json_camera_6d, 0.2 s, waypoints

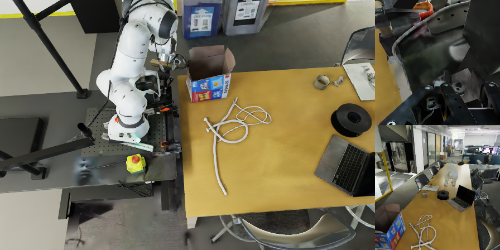R -163 -212 1471, -19 93 31, -95 -25 17, 32. Camera 1319, -1 -45 -89
{"arm": {"position": [-0.163, -0.212, 1.471], "rotation": [-0.233, 0.262, -0.937, -0.954, -0.250, 0.168], "gripper": 0.032}}

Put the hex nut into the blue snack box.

{"arm": {"position": [-0.160, -0.211, 1.481], "rotation": [-0.259, 0.262, -0.930, -0.948, -0.254, 0.192], "gripper": 0.032}}
